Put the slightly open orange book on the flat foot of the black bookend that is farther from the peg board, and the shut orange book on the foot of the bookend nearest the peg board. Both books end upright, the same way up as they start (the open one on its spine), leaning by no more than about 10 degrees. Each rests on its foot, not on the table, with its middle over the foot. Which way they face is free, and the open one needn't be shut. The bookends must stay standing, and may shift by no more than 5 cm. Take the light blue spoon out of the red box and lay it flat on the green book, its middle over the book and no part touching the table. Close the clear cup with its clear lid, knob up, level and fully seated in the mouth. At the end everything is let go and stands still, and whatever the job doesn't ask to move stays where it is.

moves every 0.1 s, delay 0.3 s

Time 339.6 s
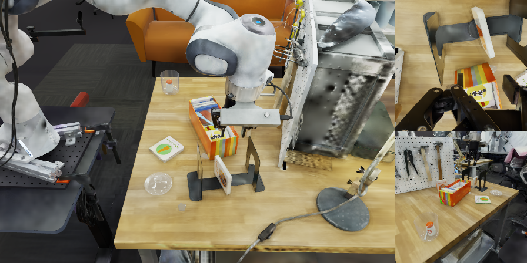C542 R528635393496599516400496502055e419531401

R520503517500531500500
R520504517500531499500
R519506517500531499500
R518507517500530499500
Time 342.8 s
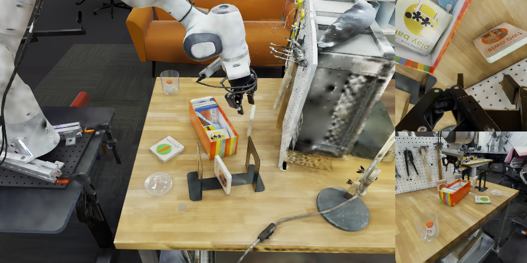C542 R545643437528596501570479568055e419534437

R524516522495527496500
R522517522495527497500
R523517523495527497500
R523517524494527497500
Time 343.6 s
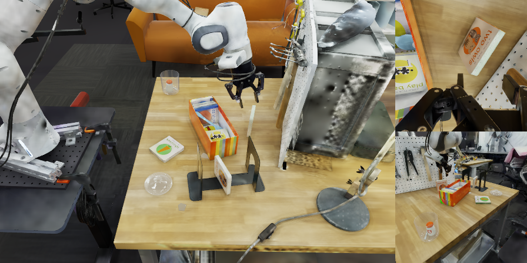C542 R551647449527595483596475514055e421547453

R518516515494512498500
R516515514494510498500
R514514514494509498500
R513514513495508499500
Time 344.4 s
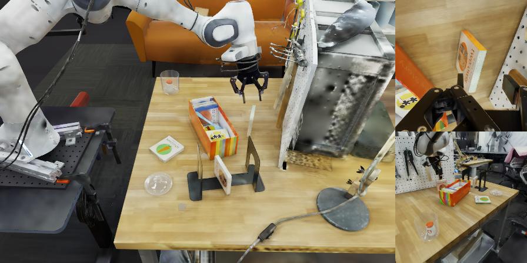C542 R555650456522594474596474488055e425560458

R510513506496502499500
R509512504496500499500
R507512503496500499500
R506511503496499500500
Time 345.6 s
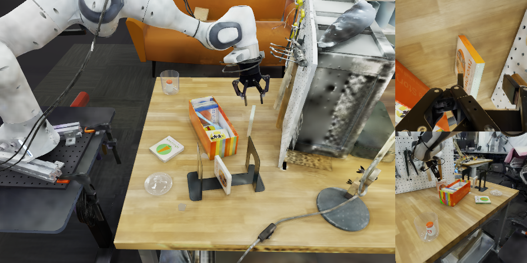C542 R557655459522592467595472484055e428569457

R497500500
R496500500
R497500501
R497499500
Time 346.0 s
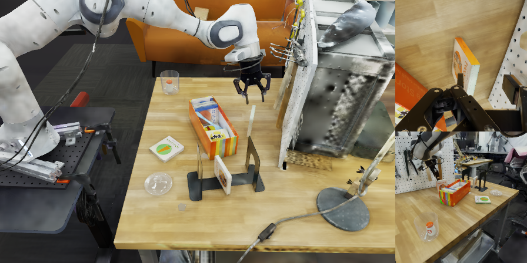C542 R558654459523592468594471484055e428569457

R497499500
R497498499
R497498499
R497499499
R497499500
R498500500
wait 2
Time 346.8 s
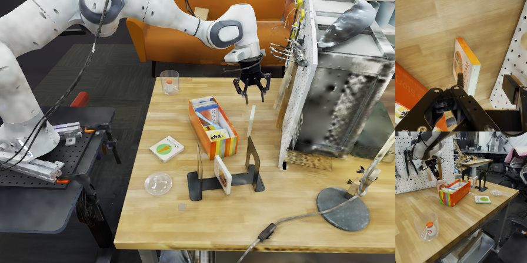C542 R558654459522592468594472483055e428569457

hold
hold
hold
hold
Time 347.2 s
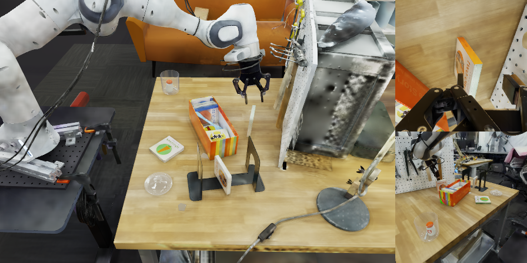C542 R557654459522592469595472483055e428568457

hold
R501504493497500501500
R500509486494500501500
R500516482491500502500
R500522481490501502500
R502524483489501502500
R505519488491501501500
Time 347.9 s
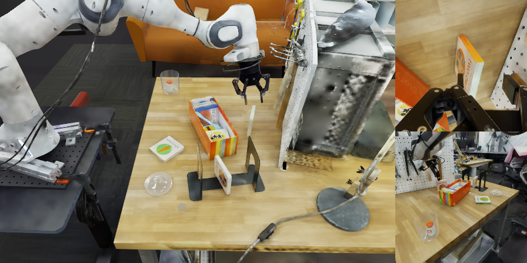C542 R557654458521592466595473484055e428569457

R508517493494501499500
R510515497496501498500
R510514497496501498500
R510514497496501498500
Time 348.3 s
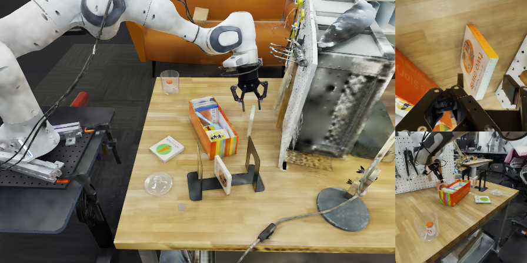C542 R555660453517590459596475487055e429572457

R509513498497501498500
R508514498497502498500
R508514499498502498500
R508512499498501498500
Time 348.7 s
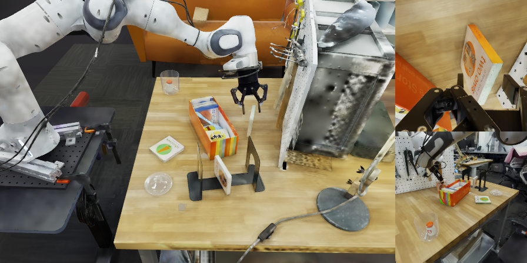C542 R555662453517589458596475487055e429574456

R508510500
R508508500
R508506501
R508506500
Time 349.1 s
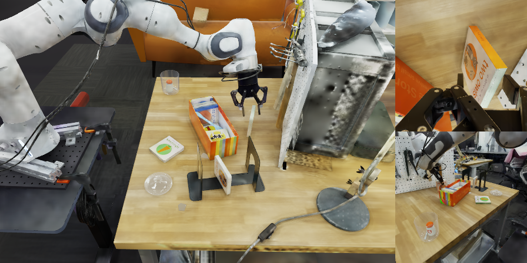C542 R555664452517589458596475487055e430576456

R508506500
R508505501
R508502504
R508497508
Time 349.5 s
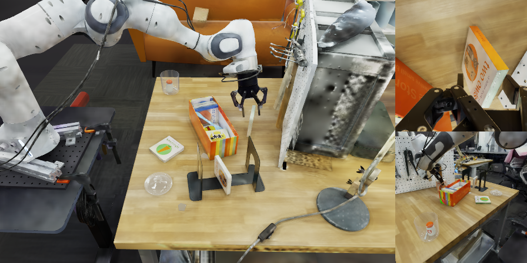C542 R555665452517589457596475486055e430577456

R506493510
R503492509
R501494505
R500497501
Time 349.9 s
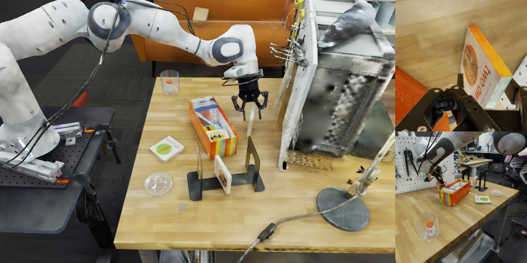C542 R557667451518588455595474487055e431581455

R498500499
R498501499
R498501499
R498501500
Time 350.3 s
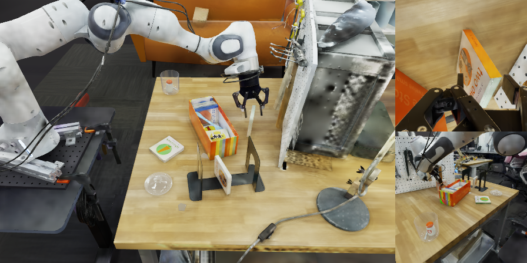C542 R558666453519588456595473487055e431581454

R498501501
R497501501
R498501501
R498500500
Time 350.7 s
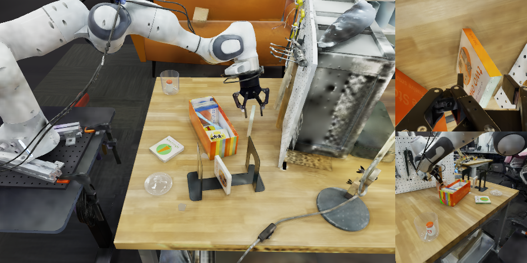C542 R558666452519588456595473487055e431581454

R498500500
hold
hold
R499499502
R499499502
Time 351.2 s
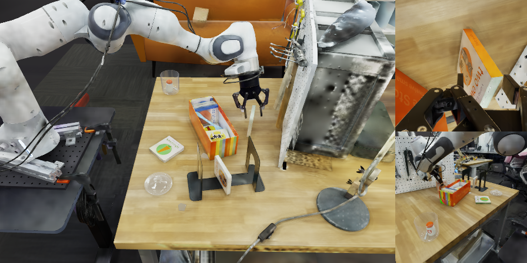C542 R557666452519588456595473486055e431581454

R499498502
hold
hold
hold
hold
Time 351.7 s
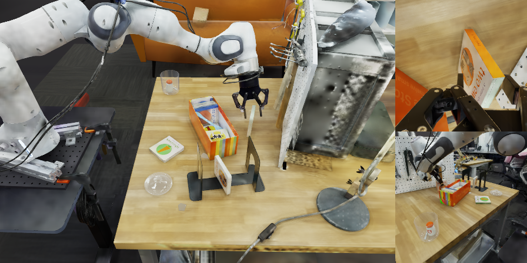C542 R557666452518588456595473486055e431581455

hold
R501501500500500500460
R501501501500500500460
R502501500500500500460
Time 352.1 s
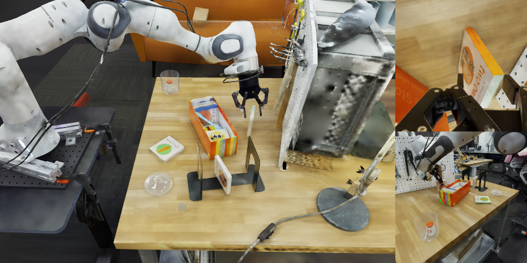C542 R557665452518588456595474486055e431580455

R502501500500500500460
R502500500500500499469
R502501499500500500478
R502501499500500500486
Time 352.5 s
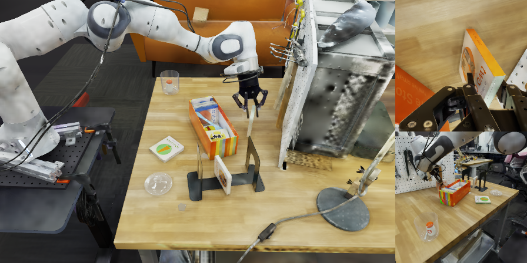C542 R557666453518588456596474486021e431580455

R502501499500500500486
R502501499500500500486
R502501499
R501501499
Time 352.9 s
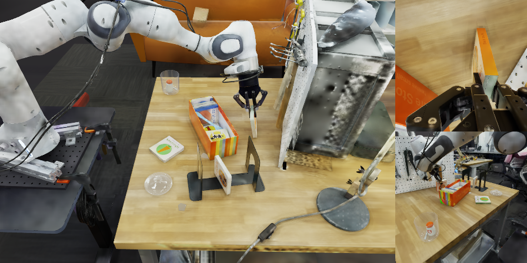C542 R557666453518588457596474486014e431580455

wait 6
R499495500
R497489499
R497477499
R497465499
R496458499
R494456498
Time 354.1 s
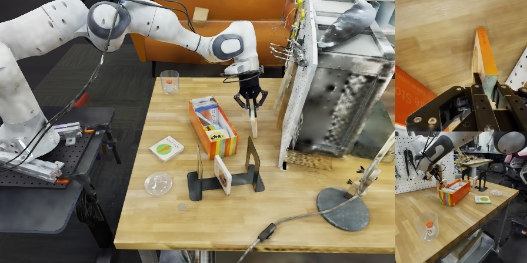C542 R557665453518588457596474486014e431580454

R492466497
R490477496
R489487495497501501490
R489492494497501501490
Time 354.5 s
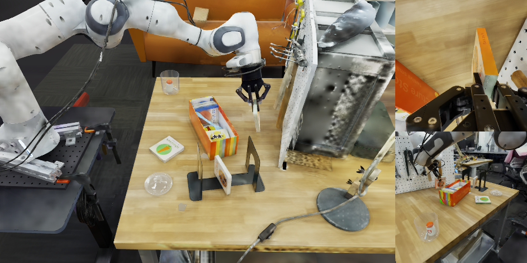C542 R559657454519589458595473487014e431577454

R489493494497501501490
R491491495497501500490
R491492495
R492496493
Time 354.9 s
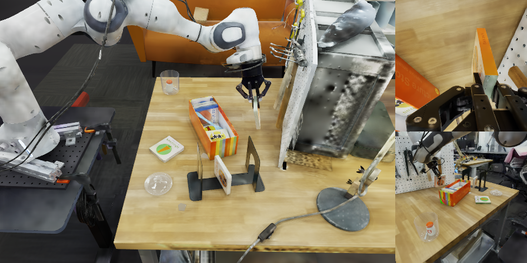C542 R558655454519589458595473487014e430575455

R493503490
R495508488
R499510490
R501508494
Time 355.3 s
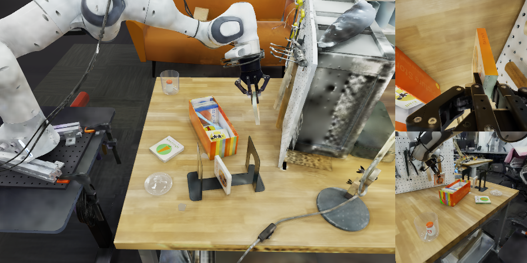C542 R557651455520588457595473488014e429572457

R502504499
R503501502
R503500504
R503500503
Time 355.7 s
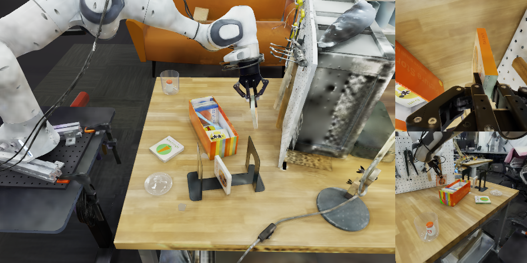C542 R555653452518588456596474486014e428570457

R503500503
R503500502
R503500501
R502501501
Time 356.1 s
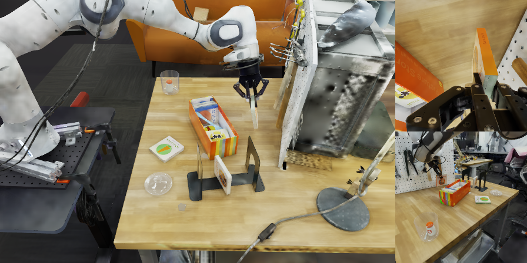C542 R555653452518588456595473487014e428570457

R502501500
R501502499
R501502499
R500502499
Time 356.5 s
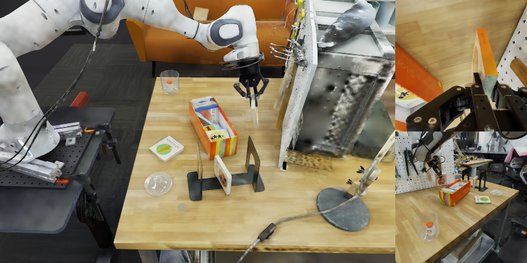C542 R556652453519588456595473487014e428570457

hold
hold
hold
hold
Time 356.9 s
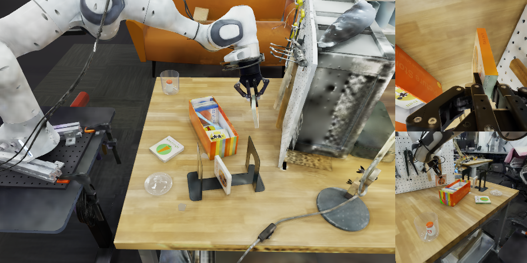C542 R556653452519588456595473487014e428571457

hold
hold
hold
hold
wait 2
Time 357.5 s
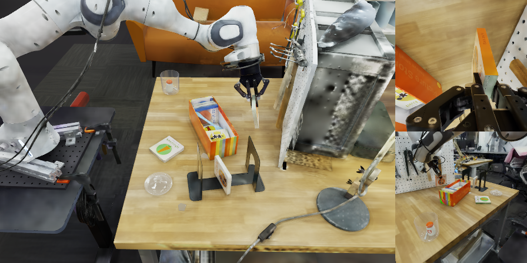C542 R556653453519588456595473487014e429571457

hold
R496495498500499501490
R492490496500497501490
R484483491501494502490
R476476486501491503490
R465470479502486505490
R455466472502482506490
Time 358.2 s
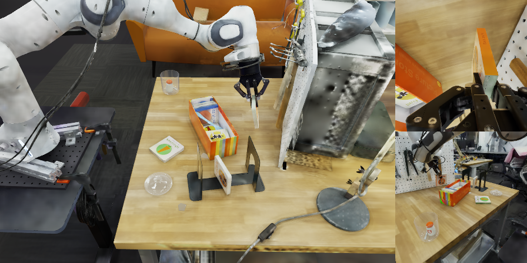C542 R556652452519587455595473488014e427568457

R450468467502479507490
R446472464502478508490
R448480468502481507490
R449483467502480507490
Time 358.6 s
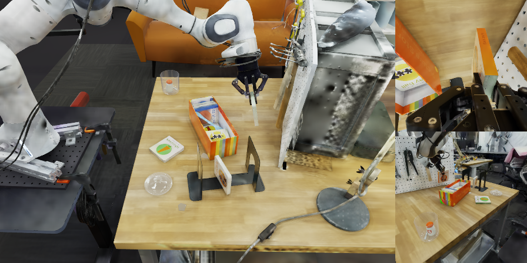C542 R553645447522588457597475499014e423558459

R451485465501479507490
R458487469501481506490
R459487466501480506490
R460486464501479505490
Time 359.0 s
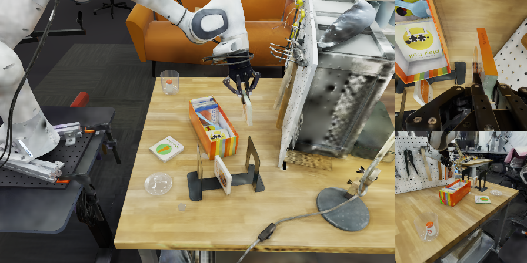C542 R544638437523589461597482517014e415542457

R465488468502481504490
R465489464502481504490
R467490461501480505490
R470492463501481504490
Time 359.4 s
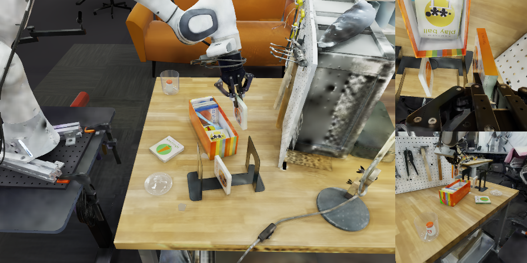C542 R536634428524590463593489534014e410532452

R474494459501481504490
R476495457501481503490
R479497459501482503490
R484500461501483502490
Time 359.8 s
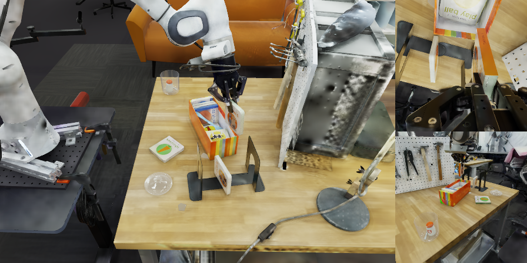C542 R531631417525591466587495550014e406525445

R488501466501485502490
R492502471501487501490
R493503478501489501490
R495503483501491500490
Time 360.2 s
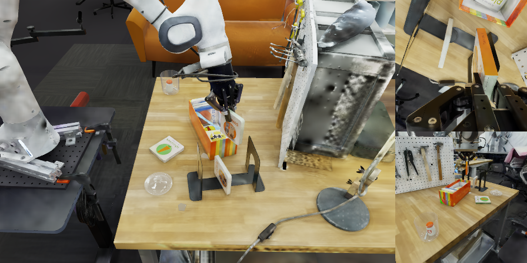C542 R528630403527591469577500564014e406521437

R497504487501493499490
R498503489502494499490
R498503490502495499490
R499503489502496499490
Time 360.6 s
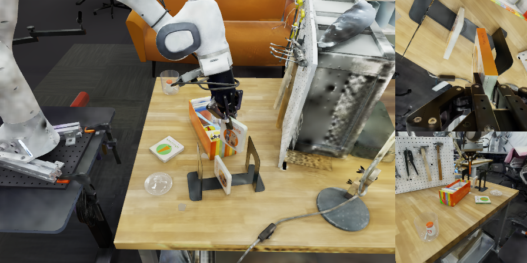C542 R528631397527591469572502569014e407521434

R499502491502497499490
R501502492502498498490
R502503492502498498490
R502503493502498498490
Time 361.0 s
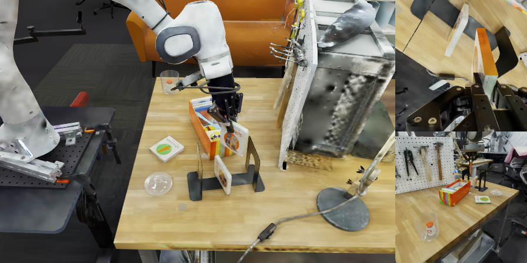C542 R529632394527591470569503572014e407521432

R501503494
R501503495
R501503496
R501503496
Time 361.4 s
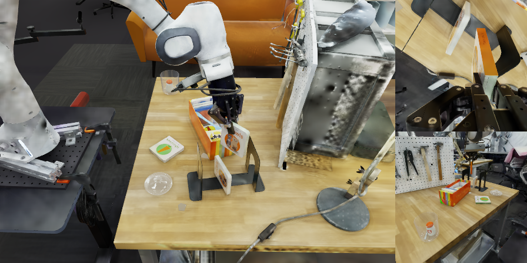C542 R529632393527592471569503572014e408521431

R500504496
R498504497
R497504498
R497503500
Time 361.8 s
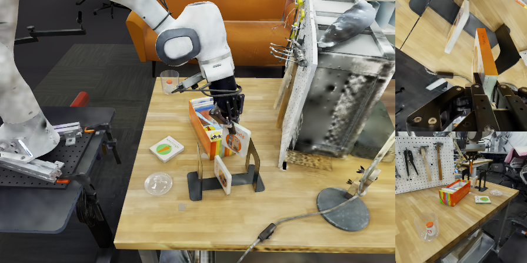C542 R530631392529592472568501573014e408521431

R498501500
hold
hold
hold
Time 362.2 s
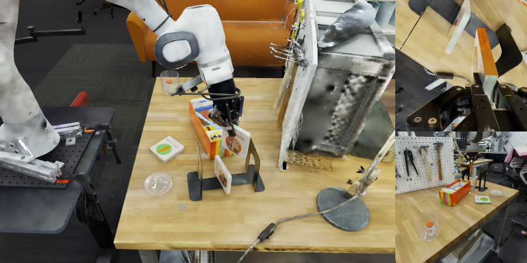C542 R530633392529592472568500573014e408521431

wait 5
R502510500
R505521499
R508535499
R510547499
R511546498
R512548497
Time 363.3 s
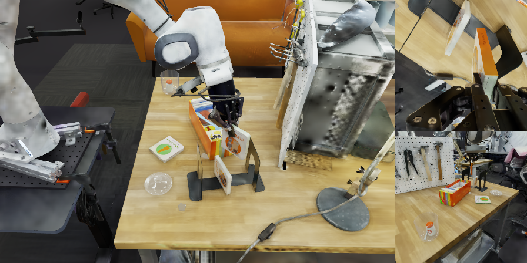C542 R530635392529592473568500573014e410523431

R514544496
R515540497
R514532497
R513528498
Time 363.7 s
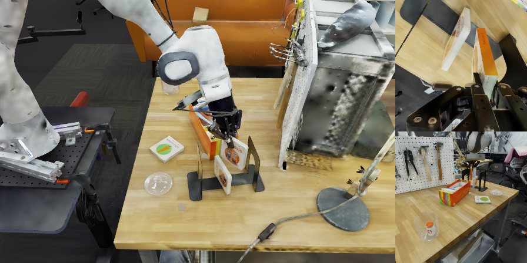C542 R530647392529592472568500573014e415528433

R511524499
R510521499
R509519499
R509517499
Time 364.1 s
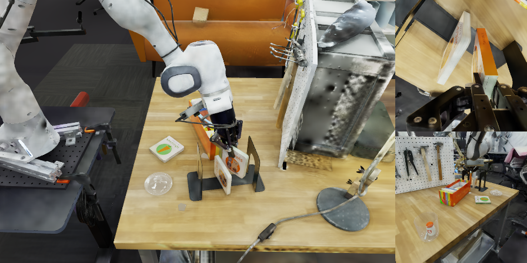C542 R531656392529591472568501573014e420533433

R508515499
R508514500
R508515500
R507515500
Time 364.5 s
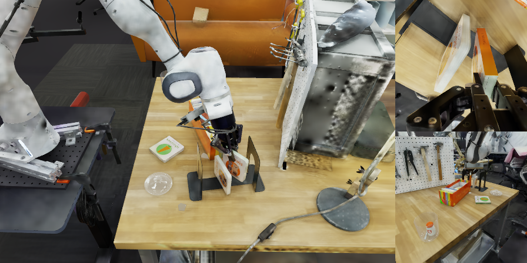C542 R532660391529591472568501573014e422536434

R507513500
R507511500
R507508500
R507507500
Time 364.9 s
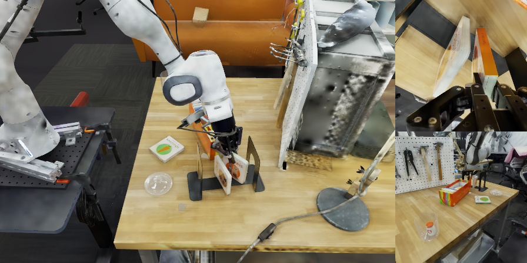C542 R532662392529591472568501573014e423537434

R507506500
R507506500
R506505499
R504504499
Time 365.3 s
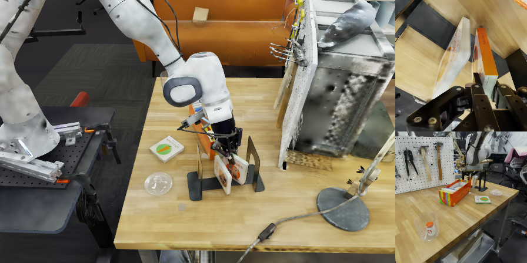C542 R532663392529591472568501573014e424538434

R502503500
hold
R499501501
R499501501
